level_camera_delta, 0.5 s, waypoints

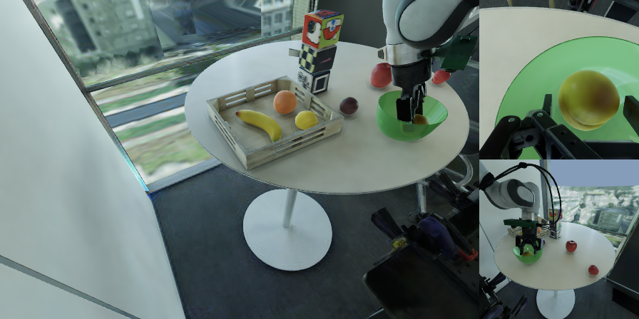R 427 406 482, 32 91 -27, -65 0 -76, 74. Camera 449, -5 73 68, 100 7 0

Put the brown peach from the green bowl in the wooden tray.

R502508499502501501501
